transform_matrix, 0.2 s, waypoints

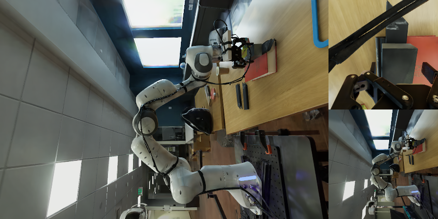R 621 -54 89, 1 -1 -100, -98 18 -1, 88. Camera 193 -828 516, 18 98 4, 0 4 -100
matrix: -0.175 -0.984 0.008 0.621 -0.985 0.175 -0.006 -0.054 0.004 -0.009 -1.000 0.089; gripper: 0.088

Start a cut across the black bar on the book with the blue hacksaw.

matrix: -0.178 -0.984 0.012 0.623 -0.984 0.178 -0.004 -0.055 0.002 -0.012 -1.000 0.094
